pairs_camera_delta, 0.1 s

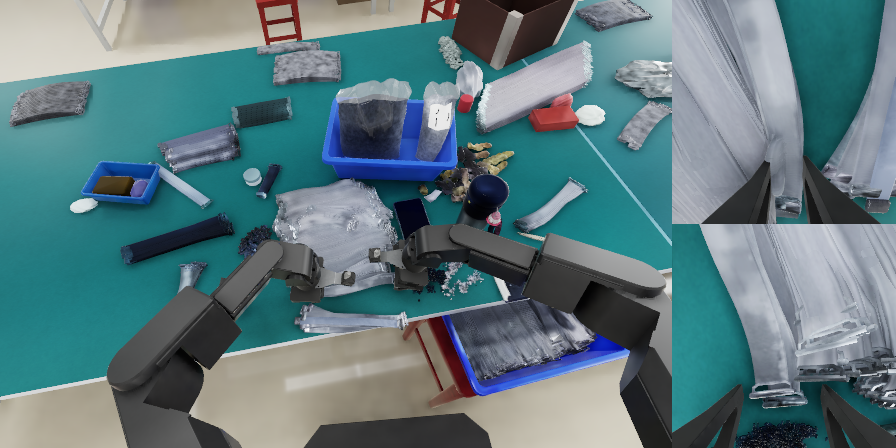R 152 128 835, -23 50 83, 5 -85 52, 59. L -50 161 819, 15 48 86, -7 88 -48, 22. Base. Camera 795, -4 -53 -85

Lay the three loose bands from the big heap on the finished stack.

R: rotation rx=+0.1 ry=+0.1 rz=+0.1 grip=+1 | L: position x=+0 y=+1 z=+0 rotation rx=-0.1 ry=+0.1 rz=+0.2 grip=+15 | base forward=+0 left=+0 turn_left=+0.0
